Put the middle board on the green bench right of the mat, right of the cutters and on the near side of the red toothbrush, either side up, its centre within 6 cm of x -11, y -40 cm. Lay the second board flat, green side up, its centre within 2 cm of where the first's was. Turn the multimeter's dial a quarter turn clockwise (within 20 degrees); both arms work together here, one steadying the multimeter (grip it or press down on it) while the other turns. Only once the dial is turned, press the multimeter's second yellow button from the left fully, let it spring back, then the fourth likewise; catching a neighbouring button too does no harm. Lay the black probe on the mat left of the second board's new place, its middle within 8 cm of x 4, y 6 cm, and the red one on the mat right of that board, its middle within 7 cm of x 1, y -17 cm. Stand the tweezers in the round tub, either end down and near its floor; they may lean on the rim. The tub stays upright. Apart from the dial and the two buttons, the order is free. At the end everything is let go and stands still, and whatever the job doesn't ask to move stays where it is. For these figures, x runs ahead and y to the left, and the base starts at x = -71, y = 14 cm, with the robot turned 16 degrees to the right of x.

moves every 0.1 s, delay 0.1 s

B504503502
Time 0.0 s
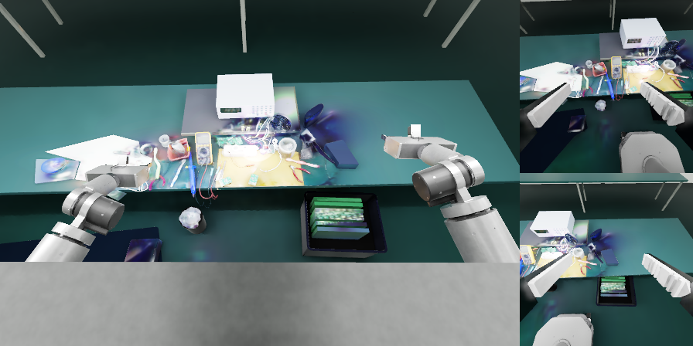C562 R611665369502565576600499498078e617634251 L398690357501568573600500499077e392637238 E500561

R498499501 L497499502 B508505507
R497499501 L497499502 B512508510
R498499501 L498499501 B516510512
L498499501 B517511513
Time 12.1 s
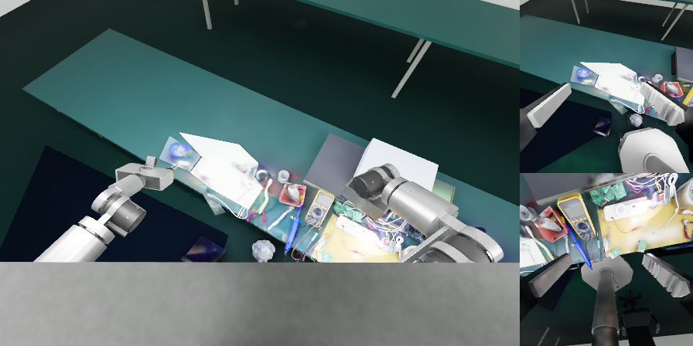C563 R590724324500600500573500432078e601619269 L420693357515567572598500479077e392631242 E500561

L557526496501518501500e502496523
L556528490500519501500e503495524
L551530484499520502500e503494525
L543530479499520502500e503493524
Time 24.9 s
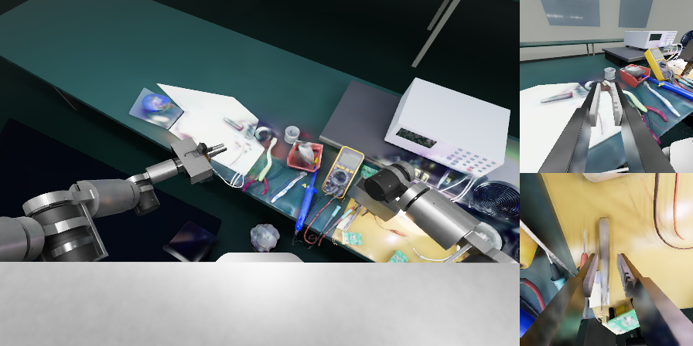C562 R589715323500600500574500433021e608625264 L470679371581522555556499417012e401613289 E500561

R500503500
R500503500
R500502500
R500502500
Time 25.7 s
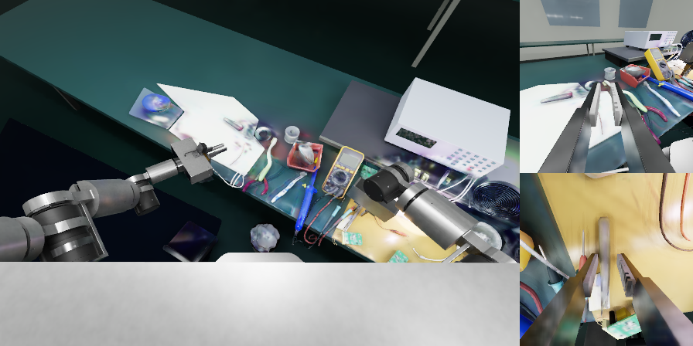C562 R589716323500600500574500433021e608625264 L470679371581522555556499417012e401613289 E500561

R500502500
R500503500
R500503500
R500502500
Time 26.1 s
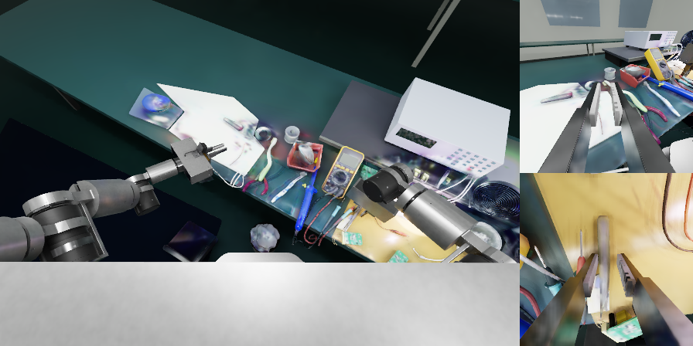C562 R589717323500600500574500433021e608625264 L470679371581522555556499417012e401613289 E500561

R500502501
R500502500
R500502500
R500500500
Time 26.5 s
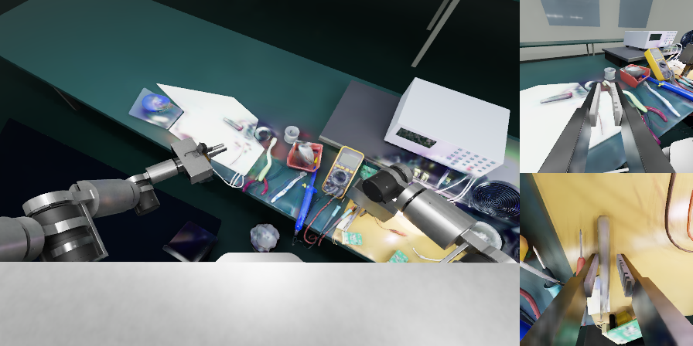C562 R589718323500600499574500433020e607625264 L470679371581522555556499417012e401613289 E500561

R500500500
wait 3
R500500500500500500495
R500501500500500500495
R500501500500500500491
R500500500500500500492
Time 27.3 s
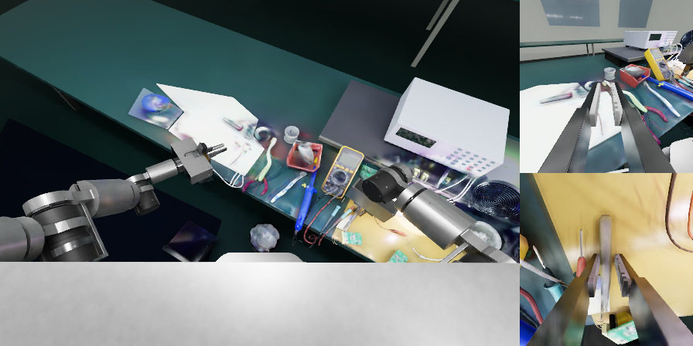C562 R587716324500600500574500433014e605623265 L468677371581522555556499417012e399611290 E500561

R499500501500500500494
R499500500500500500495
R500501500500500500495
R502496502500500500505
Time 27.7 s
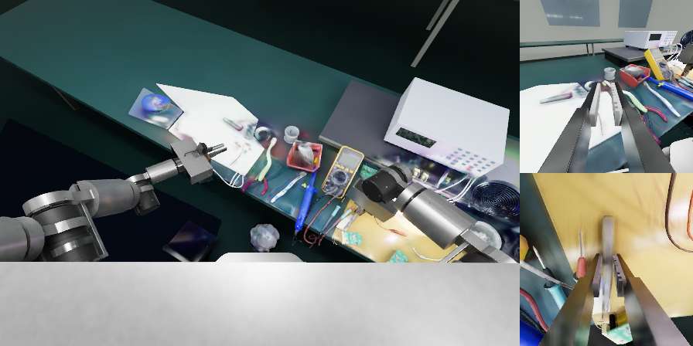C562 R587716324500600500574500433011e605623265 L468677371581522555556499417012e399611290 E500561

R504490504
R504482503
R502475502
R513471499501504499500
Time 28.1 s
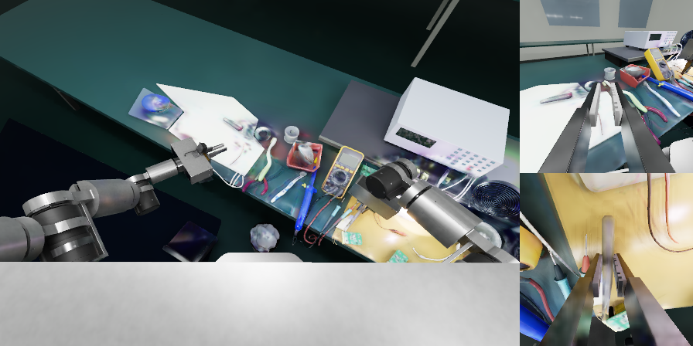C562 R588710325500600500574500433012e607623264 L468677371581522555556499417012e399611290 E500561

R525468496501508498500
R533468493501510497500
R535467493502512496500
R536468493502512496500
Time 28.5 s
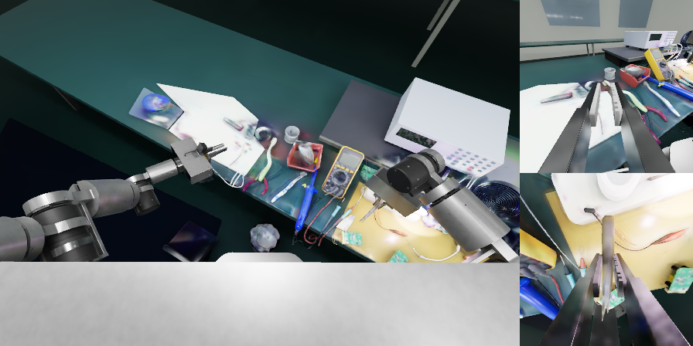C562 R601698323503600502565499424012e617626260 L470679371581522555556499417012e401613289 E500561

R535468493502511497500
R536467493502512497500
R536468493502512497500
R535469493502512497500
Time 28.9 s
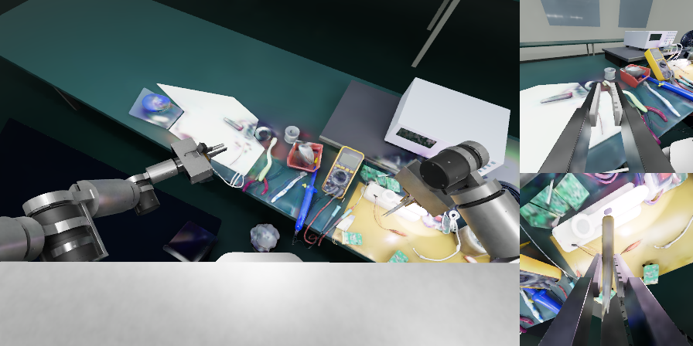C562 R616683320508600504551499414012e624625257 L470679371581522555556499417012e401613289 E500561

R535468493502512496500
R520481496502506498500
R504496499
hold
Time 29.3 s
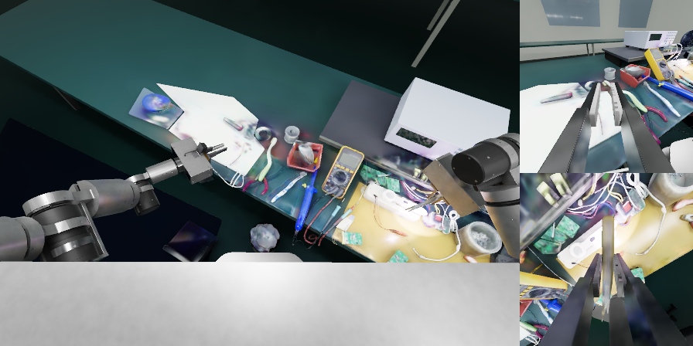C562 R627673318513599505539500408012e629624256 L470679371581522555556499417012e401613289 E500561

hold
hold
R506503500500501499500e502501498
R522510498502504495500e507501489
R544518495505508491500e514501476
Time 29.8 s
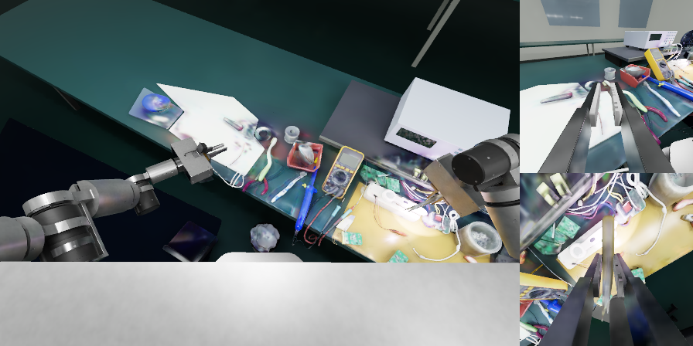C562 R629674318514599506538500408012e630624254 L470679371581522555556499417012e401613289 E500561

R563522491507509486500e519500466
R578520487508507482500e523497460
R586514483509504480500e525493456
R587505480508500479500e526489455
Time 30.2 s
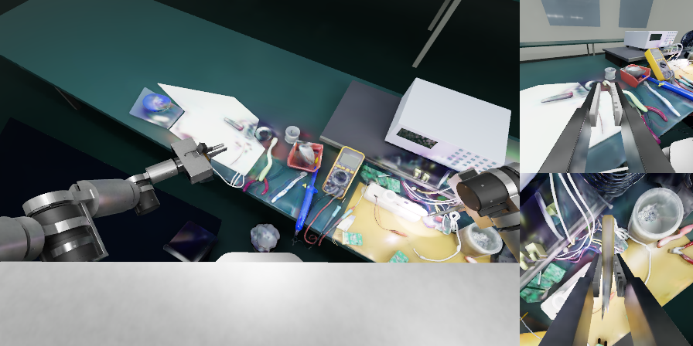C562 R657682314537592514528504404012e638623241 L470679371581522555556499417012e401613289 E500561

R582498480506496478500e525485457
R568492484505493480500e522483463
R554489487503491483500e519483468
R538491490501491488500e514485477
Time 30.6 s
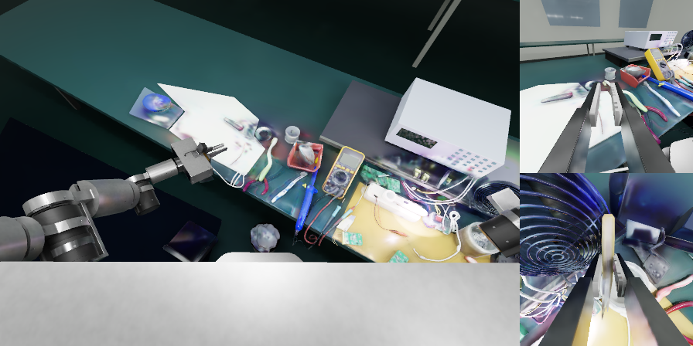C562 R689680307561575526536503407012e647617224 L470679371581522555556499417012e401613289 E500561

R520495495501494494500e508491486
R508498498500498498500e503497495
hold
hold
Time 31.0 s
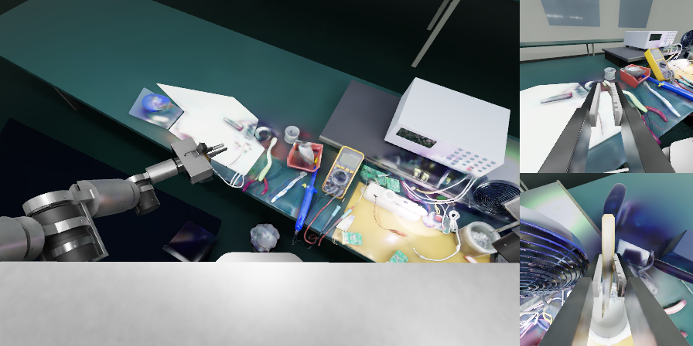C562 R697678305565570531543500410012e650613219 L470679371581522555556499417012e401613289 E500561

hold
hold
R498506499500500500490
R496511498
R495513498
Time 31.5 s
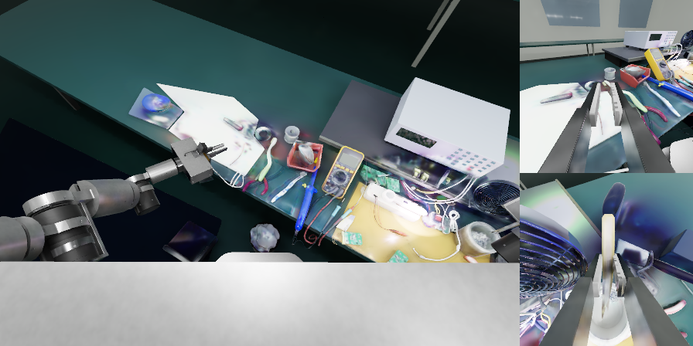C562 R697679304565570530542500409011e650613219 L470679371581522555556499417012e401613289 E500561

R497509498
R497509499
R497512499
R496513498
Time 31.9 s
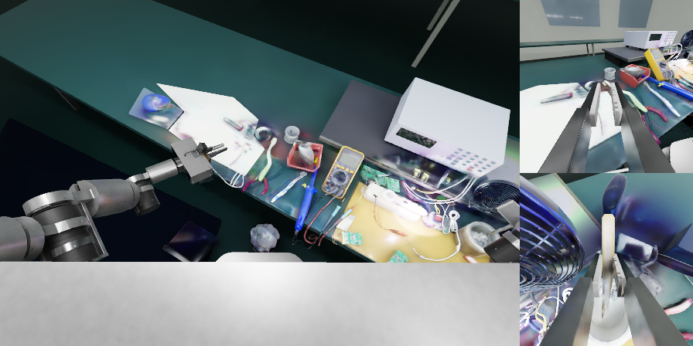C562 R695684304565570530542500409011e648615219 L470679371581522555556499417012e401613289 E500561

R497509499
R497509499
R496512498
R495514498
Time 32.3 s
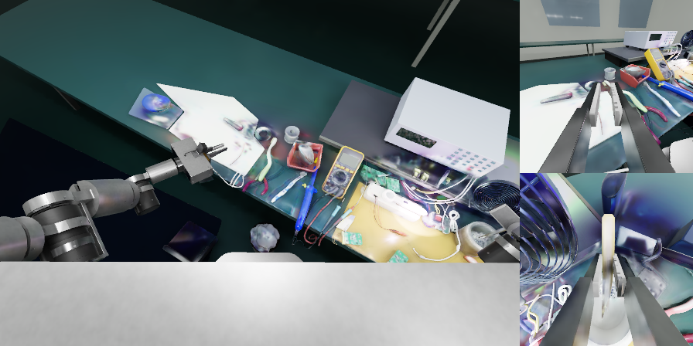C562 R694689303565570530542500409011e646616219 L470679371581522555556499417012e401613289 E500561

R497508499
R497508499
R496512499
R495513499
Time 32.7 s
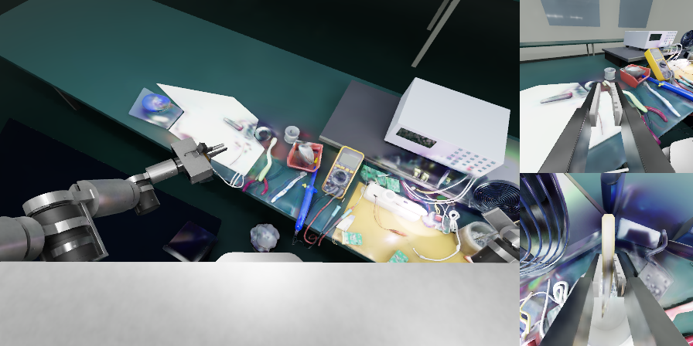C562 R693693302565570530542500409011e644618219 L470679371581522555556499417012e401613289 E500561

R496511498
R497510499
R498506500
R499502500
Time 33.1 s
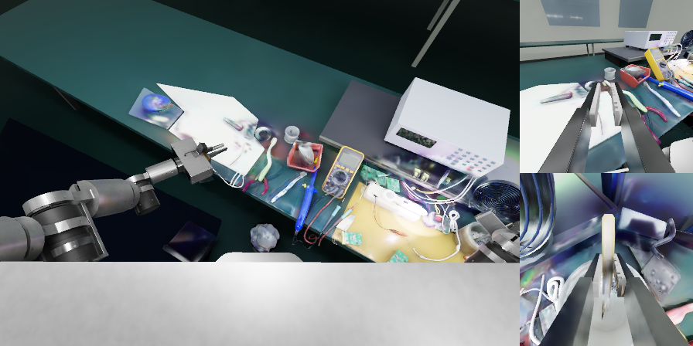C562 R691697301565570530542500409011e642619220 L470679371581522555556499417012e401613289 E500561

R500501500500500500517
R500500500500500500517
R500500500500500500506
hold
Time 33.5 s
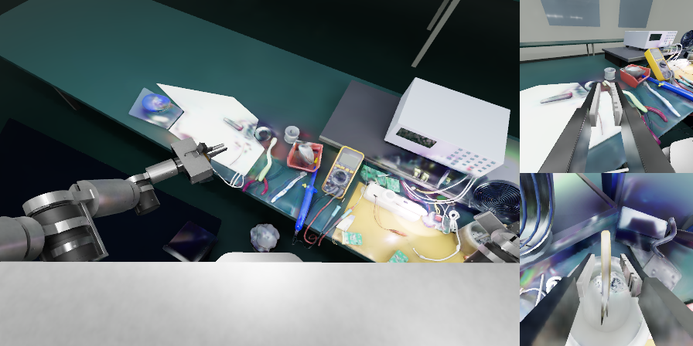C562 R691698301565570530542500409028e642619220 L470679371581522555556499417012e401613289 E500561

hold
hold
R492492496
R485484493
R484483491
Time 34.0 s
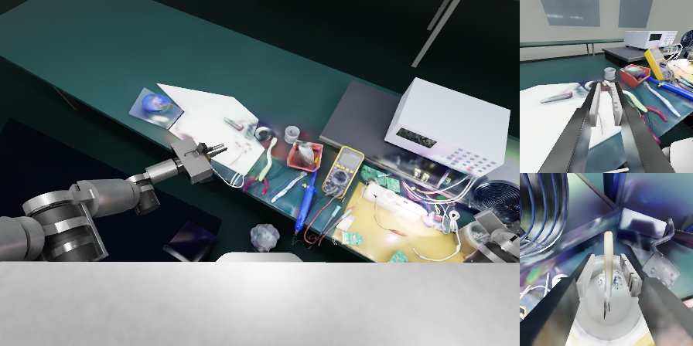C562 R689695301565570531542500409028e642619218 L470679371581522555556499417012e401613289 E500561

R484482491
R482476490500500500514
R480471489500500500514
R480468489500500500517
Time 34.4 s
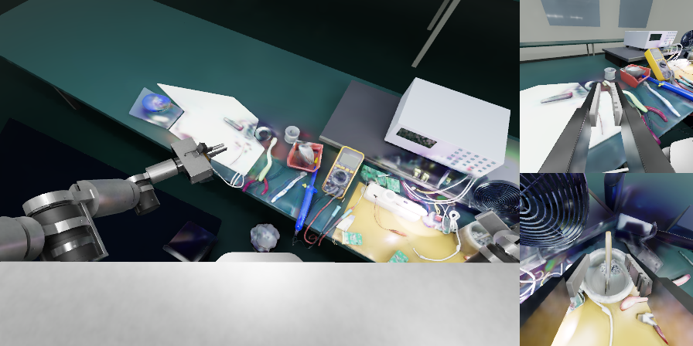C562 R681685297565570531543500410040e642618213 L470679371581522555556499417012e401613289 E500561

R481468489500500500513
R489483493
R497497498
hold
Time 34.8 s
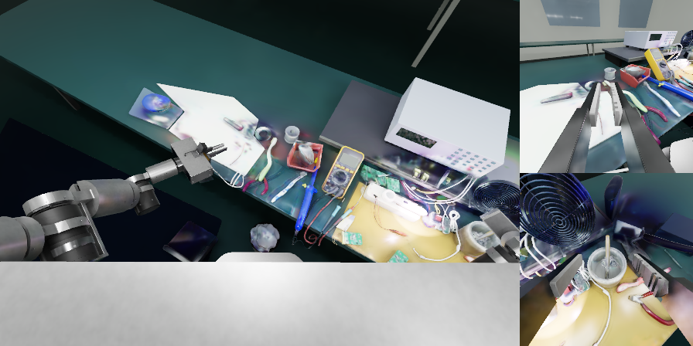C562 R675675294565569531543501410055e641616209 L470679371581522555556499417012e401613289 E500561

hold
R497504499499500501500e499502501
R487515496496500505500e496504503
R473527492491498510500e493507506
R460535490488497515500e491508508
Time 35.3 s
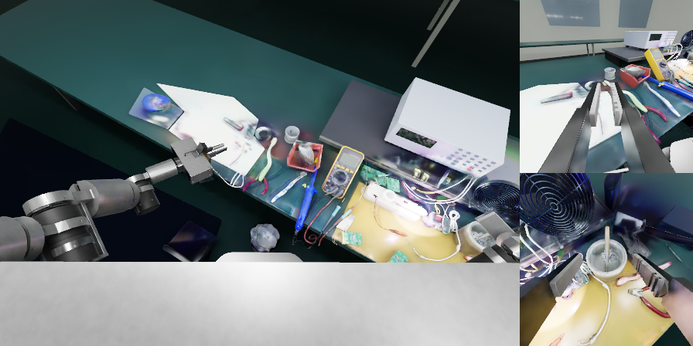C562 R670680293561574528543498410055e640618210 L470679371581522555556499417012e401613289 E500561

R448539488487496519500e489509509
R437539486486494521500e488510510
R430534486486492522500e487510512
R427527487487491522500e487510512
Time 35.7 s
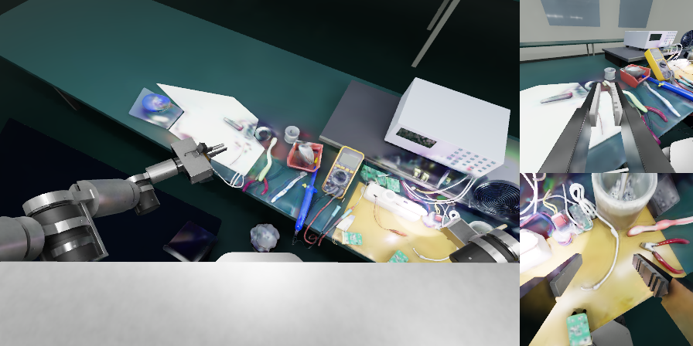C562 R647696287535593514552494415055e636621214 L470679371581522555556499417012e401613289 E500561

R431520488489491521500e488509511
R438513489491491519500e490507510
R452506492493493514500e492505508
R472503495496495508500e495503505
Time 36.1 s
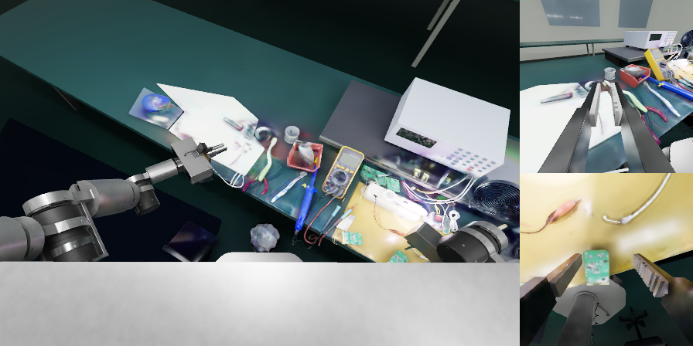C562 R619703282505600502564498423055e631625218 L470679371581522555556499417012e401613289 E500561

R490501499499498503500e498501501
hold
hold
hold
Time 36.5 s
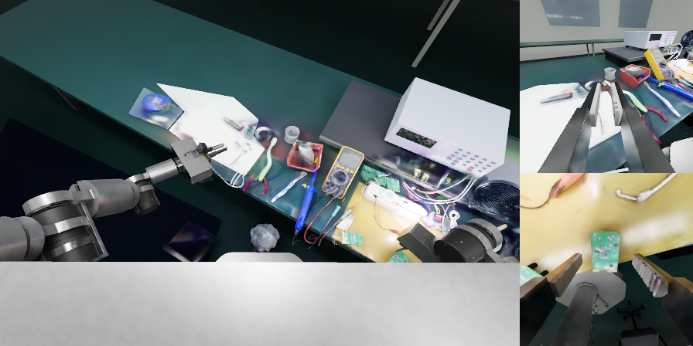C562 R614704281500600500566499425055e630625220 L470679371581522555556499417012e401613289 E500561

hold
R499506500
R497512499
R497510499
R498510500500501500505
R499513500500501500505
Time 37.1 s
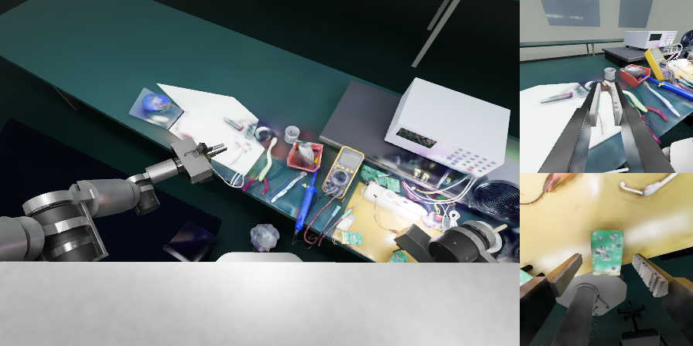C562 R613708281500600500566499425057e629626220 L470679371581522555556499417012e401613289 E500561

R498510499
R499509500
R500511500
R500512500
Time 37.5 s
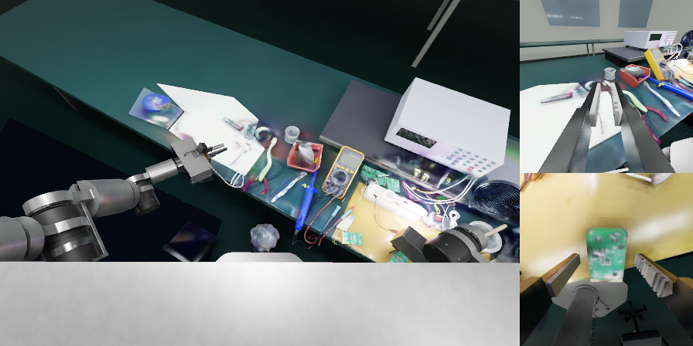C562 R613712281500600499566499425060e628626220 L470679371581522555556499417012e401613289 E500561

R499511500
R499507500500500500460
R500502500500500500460
R501500500500500500460
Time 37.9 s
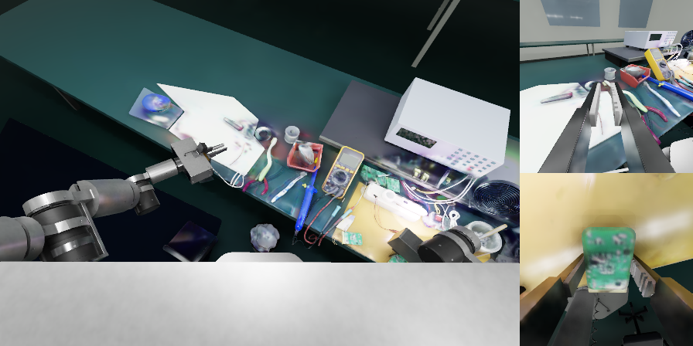C562 R613716281500600499565499424042e627627220 L470679371581522555556499417012e401613289 E500561

R500500500500500500460
R500500500500500500460
R508486500500502500490
R516471500500504500490
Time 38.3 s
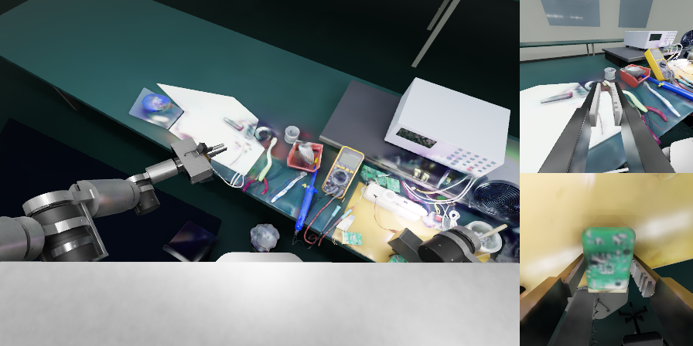C562 R613715281500600500565500424042e628626220 L470679371581522555556499417012e401613289 E500561

R530468499500508500490
R541469498500511500490
R544468498500511500490
R543468499500511500490
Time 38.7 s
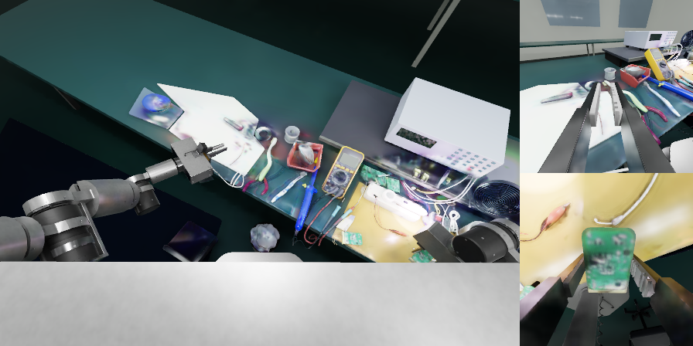C562 R627701281500600500556500417042e635623218 L470679371581522555556499417012e401613289 E500561

R523483499500506500490
R506497499
hold
hold
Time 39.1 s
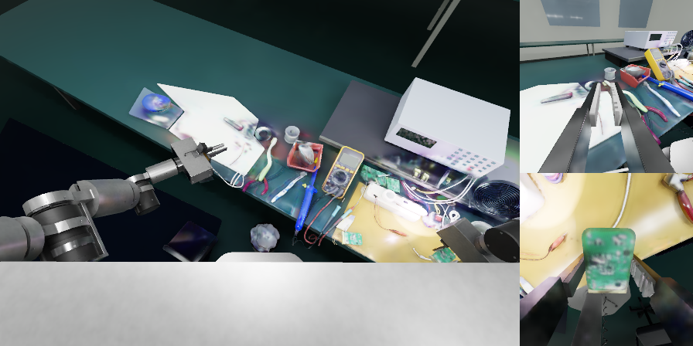C562 R635695280500600500549500413042e640620216 L470679371581522555556499417012e401613289 E500561

hold
R505503497499502500490e501500499
R519509490498506500490e504497495
R537517479496512501490e509493490
R552522468495518502490e512489486
R565522459496523501490e514486482
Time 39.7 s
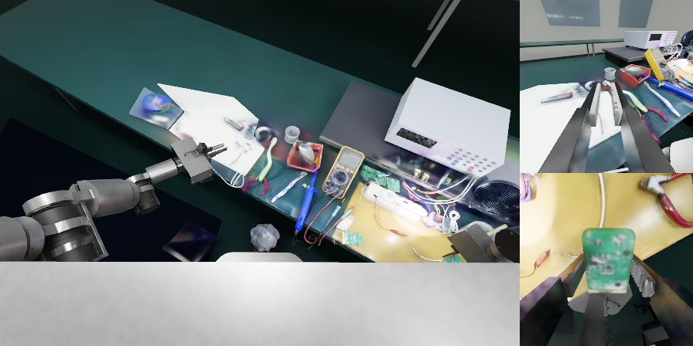C562 R647700274499600496537497407042e642618213 L470679371581522555556499417012e401613289 E500561

R572519452498526500490e515484481
R575514448499528500490e515482481
R573508447501529499490e515482483
R566503450503526497490e512483484
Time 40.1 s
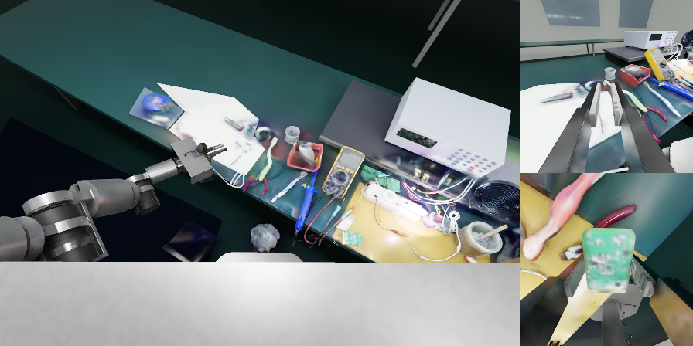C562 R677707253496600495498494400042e648611206 L470679371581522555556499417012e401613289 E500561

R556499456504523496490e510485487
R541497466503518497490e507489491
R524498480502510498490e504494496
R509499493501504499490e502497498
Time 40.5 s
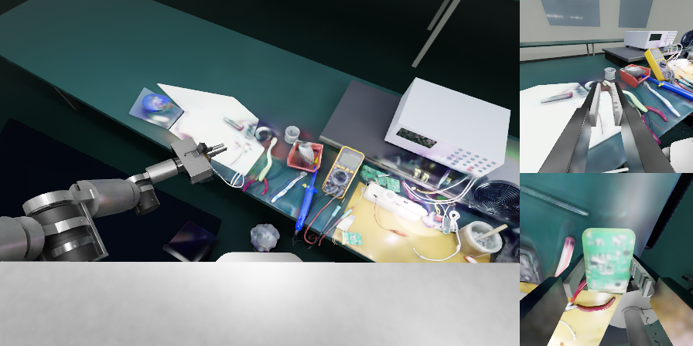C562 R698707236500600500468500405042e652606201 L470679371581522555556499417012e401613289 E500561

hold
hold
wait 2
R500506500
R500512500
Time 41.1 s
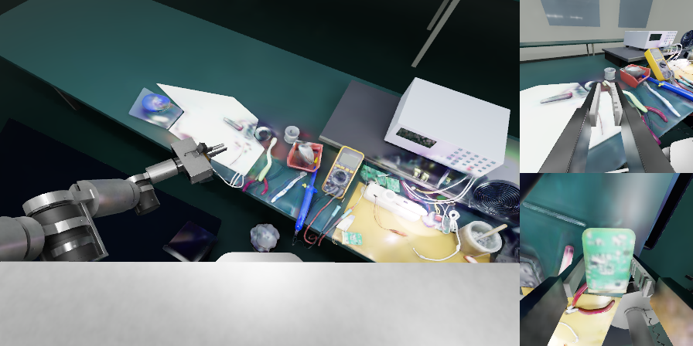C562 R700707235500600500466501406042e652605201 L470679371581522555556499417012e401613289 E500561

R500510500
R500511500
R500513500
R500510501
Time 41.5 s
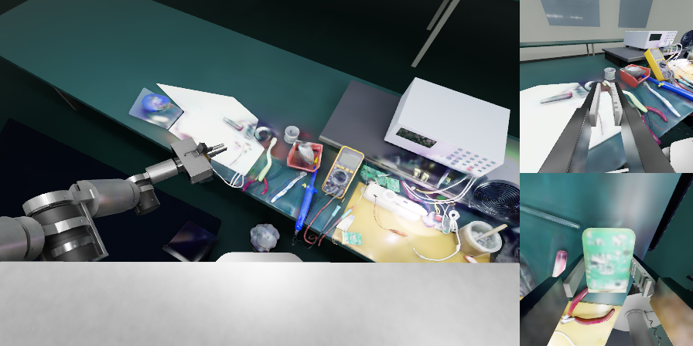C562 R700712234500600500466500406042e652607203 L470679371581522555556499417012e401613289 E500561

R500506501
R500505501
R500505501
R500505500
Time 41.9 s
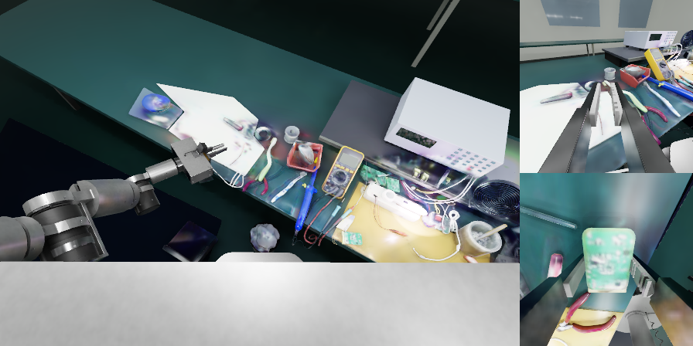C562 R700714235500600500465501406042e652608205 L470679371581522555556499417012e401613289 E500561

R500503500500500500514
R500501500500500500512
R499501500500500500508
R500501500
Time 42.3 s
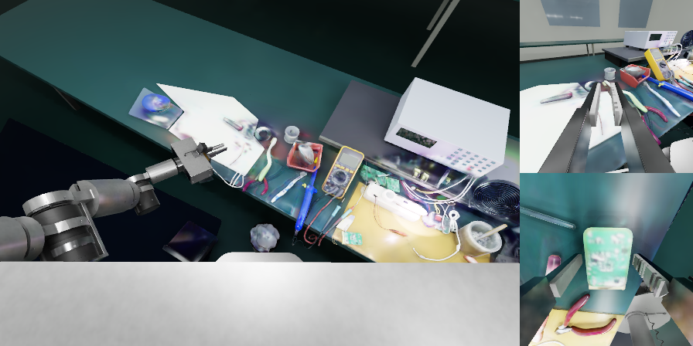C562 R700715235500600501465501406055e652609205 L470679371581522555556499417012e401613289 E500561

R500500500
hold
R496482504500499500500
R493464507
R481465514499496500500
R470469525499494500500
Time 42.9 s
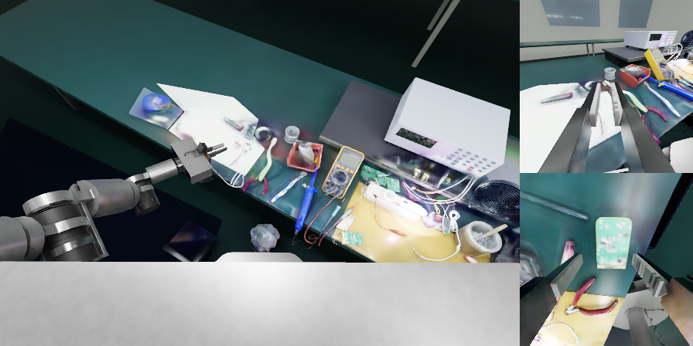C562 R697706238501600501467501406055e652606200 L470679371581522555556499417012e401613289 E500561

R466472528499494500500
R468473527500494500500
R467472528500494500504
R467472529500495500500
